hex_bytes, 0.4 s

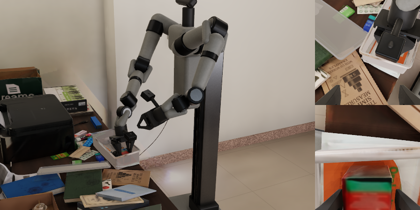R -147 789 1515, 15 96 -24, -85 0 -53, 45. L -55 582 1378, -66 58 48, 59 0 81, 49. Base. Camera 832, 0 34 94, 100 0 0

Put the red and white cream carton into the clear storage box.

8B783B4C77B883483A66880080080080080080072C800800800
